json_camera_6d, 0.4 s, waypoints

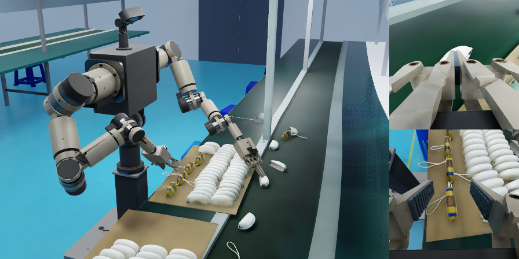R -100 155 1736, 32 44 84, 92 8 -39, 52. L 298 198 1898, 44 78 -44, -84 19 -52, 0. Camera 861, 0 -94 -34
{"right": {"position": [-0.100, 0.155, 1.736], "rotation": [0.239, -0.897, 0.373, 0.917, 0.082, -0.391], "gripper": 0.052}, "left": {"position": [0.298, 0.198, 1.898], "rotation": [0.320, -0.599, -0.734, -0.836, 0.185, -0.516], "gripper": 0.000}}

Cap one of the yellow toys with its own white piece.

{"right": {"position": [-0.100, 0.154, 1.736], "rotation": [0.242, -0.897, 0.371, 0.914, 0.082, -0.398], "gripper": 0.052}, "left": {"position": [0.313, 0.197, 1.903], "rotation": [0.323, -0.594, -0.737, -0.835, 0.189, -0.518], "gripper": 0.000}}
